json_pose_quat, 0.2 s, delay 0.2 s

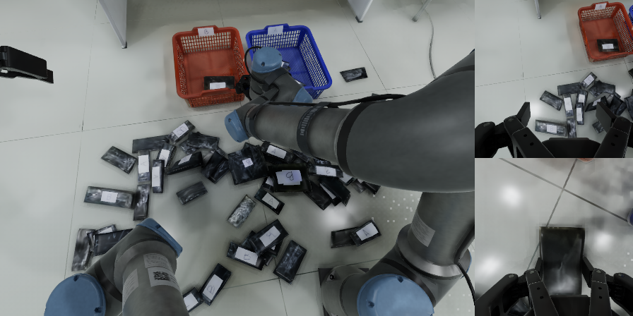R 551 -76 10, 0 0 -100, 57 -82 0, 55. L 369 368 442, 48 3 -87, 2 -100 -2, 88. Camera 75 1 753, 42 0 -91, 0 -100 1
{"right": {"position": [0.551, -0.076, 0.010], "rotation": [0.001, -0.953, -0.302, -0.001], "gripper": 0.055}, "left": {"position": [0.369, 0.368, 0.442], "rotation": [0.012, -0.968, -0.008, -0.250], "gripper": 0.088}}

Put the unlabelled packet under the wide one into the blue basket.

{"right": {"position": [0.549, -0.077, 0.019], "gripper": 0.015}}
